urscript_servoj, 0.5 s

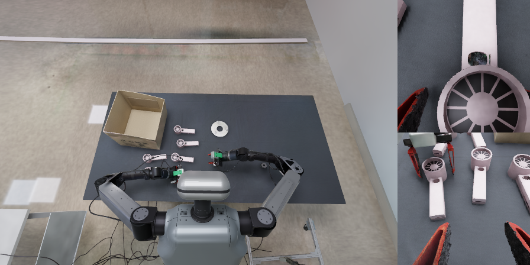R joints 17 130 -56 -5 -30 -25, 346 -66 146, 2 83 -55, 100 -2 0, 49. L joints 0 125 -47 44 48 0, 263 140 24, 9 -56 -83, -99 -14 -1, 82. Camera 73 28 1246, 39 -2 -92, -1 -100 2
servoj([0.2905, 2.2759, -0.9718, -0.0882, -0.5167, -0.4351]) # right
rq_move(126) # right
servoj([0.0087, 2.1824, -0.8127, 0.7655, 0.8392, -0.0081]) # left
rq_move(40) # left

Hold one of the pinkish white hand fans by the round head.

rq_move(129) # right
servoj([0.0178, 2.1914, -0.8226, 0.7668, 0.8314, -0.0009]) # left
rq_move(186) # left
